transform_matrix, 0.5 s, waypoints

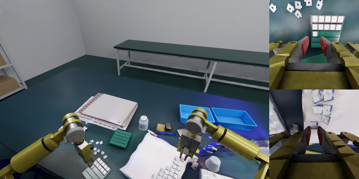R 472 -290 51, 0 0 -100, 53 85 0, 19. L 432 262 66, 1 0 -100, -64 -77 -1, 32. Base. Camera 55 2 809, 83 0 -55, 0 -100 0
right matrix: -0.849 0.528 0.000 0.472 0.528 0.849 0.001 -0.290 0.000 0.001 -1.000 0.051; gripper: 0.019
left matrix: 0.766 -0.643 0.014 0.432 -0.643 -0.766 -0.003 0.262 0.012 -0.006 -1.000 0.066; gripper: 0.032
base: 0.000 0.000 0.000

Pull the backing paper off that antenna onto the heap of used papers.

right matrix: -0.849 0.529 0.002 0.473 0.529 0.849 0.002 -0.290 0.000 0.003 -1.000 0.053; gripper: 0.006
left matrix: 0.779 -0.627 0.027 0.436 -0.626 -0.779 -0.032 0.253 0.041 0.008 -0.999 0.070; gripper: 0.012
